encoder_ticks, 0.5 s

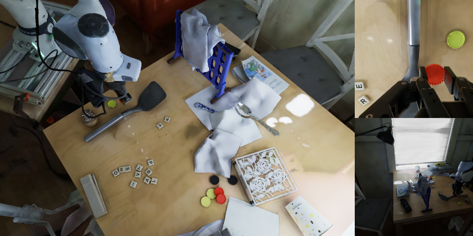R joints -58 12 32 -147 -13 155 -68, 409 -172 77, -1 3 -100, -81 58 3, 30. Camera 727 -548 820, -13 43 -89, 96 29 0
1390,2185,2413,380,1898,3814,1277,30

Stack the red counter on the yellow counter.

1442,2219,2281,278,1713,3968,1374,0
